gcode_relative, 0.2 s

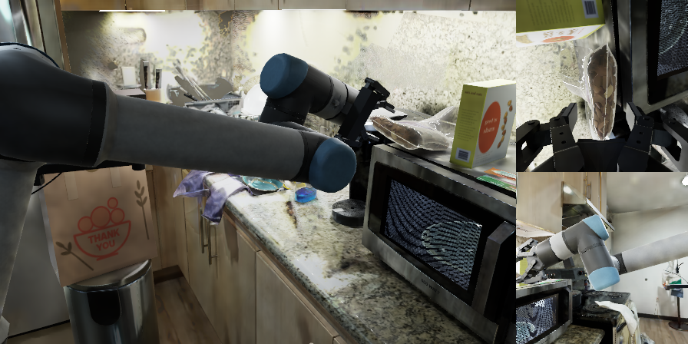R 751 307 360, 87 27 -41, -44 5 -90, 56. Camera 262 -442 580, 27 89 -36, 96 -29 0

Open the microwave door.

G91 G1 X2.3 Y-7.8 Z-3.3 A-2.6 B0.1 C0.6 S56.6
